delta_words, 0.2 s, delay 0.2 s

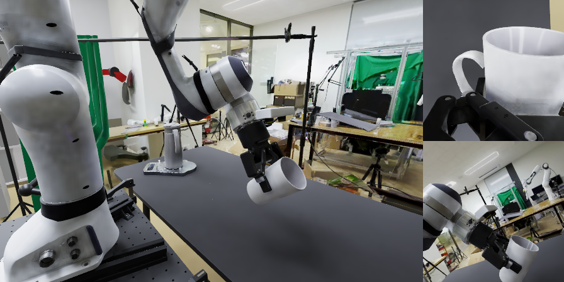R 162 241 449, 39 82 -41, -70 -3 -72, 79. Camera 456, 0 27 96, 100 0 0

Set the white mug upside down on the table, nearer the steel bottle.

R left 11 up 24 away 56 tipaway 11 ccw 2 tipleft 9 close 39
